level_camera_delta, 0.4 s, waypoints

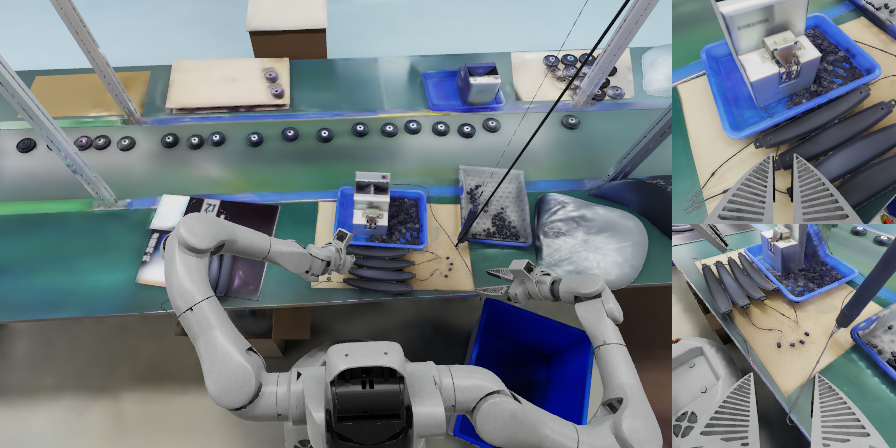R 449 1241 477, -50 77 39, 61 0 79, 69. L 14 1264 581, 27 86 44, 85 0 -52, 21. Camera 1341, -2 87 49, 100 2 0

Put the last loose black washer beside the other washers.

R500500500500500500501 L653500549502494499505
